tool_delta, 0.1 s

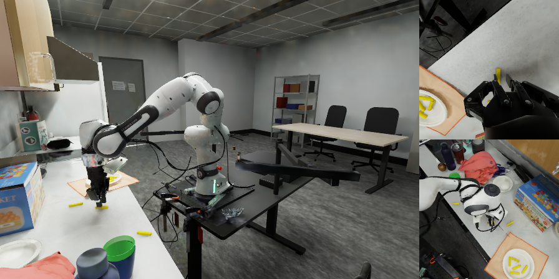R -457 446 822, 2 100 1, -2 1 -100, 31. Camera 612, 0 21 98, 100 0 0

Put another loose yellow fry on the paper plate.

R496496513499498498501
